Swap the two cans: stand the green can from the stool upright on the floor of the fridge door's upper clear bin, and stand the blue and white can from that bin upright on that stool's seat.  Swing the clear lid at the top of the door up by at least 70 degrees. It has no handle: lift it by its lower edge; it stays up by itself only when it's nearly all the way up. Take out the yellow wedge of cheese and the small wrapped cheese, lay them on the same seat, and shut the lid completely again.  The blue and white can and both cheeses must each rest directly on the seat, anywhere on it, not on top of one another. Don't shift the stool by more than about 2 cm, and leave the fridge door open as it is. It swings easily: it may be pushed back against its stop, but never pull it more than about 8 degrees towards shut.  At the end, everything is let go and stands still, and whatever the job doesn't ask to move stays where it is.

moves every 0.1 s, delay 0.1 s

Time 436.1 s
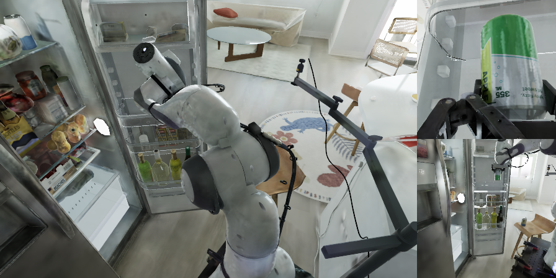C541 R458625481505571570400500507066e513591331

R501498498
R501498498
R500499499
R500499499
hold
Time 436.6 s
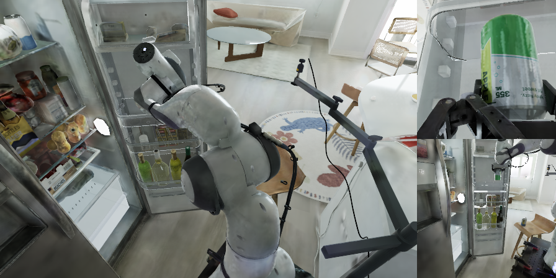C541 R459624480505571570400500507066e513591331

hold
R497503518
R495506535
R493519548
R490532559
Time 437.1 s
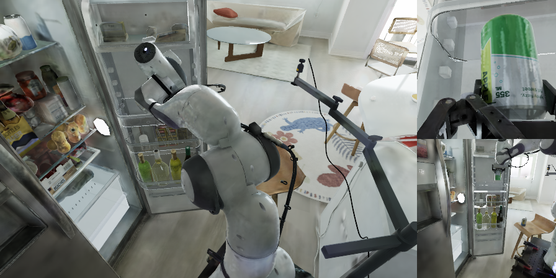C541 R459626483505572570400500507066e512592334

R490548550
R490559539
R492555526
R495547517503501501490
